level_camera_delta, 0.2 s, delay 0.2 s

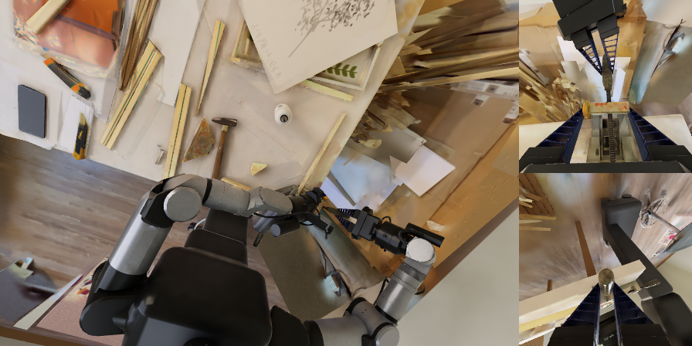R 308 737 -502, -60 80 -3, -38 -32 -87, 21. L 229 735 -460, 70 63 -33, -43 0 -90, 78. Camera 769, 1 91 -41, 100 -1 0

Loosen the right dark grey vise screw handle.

R500500497571500490489 L500500499500500500472
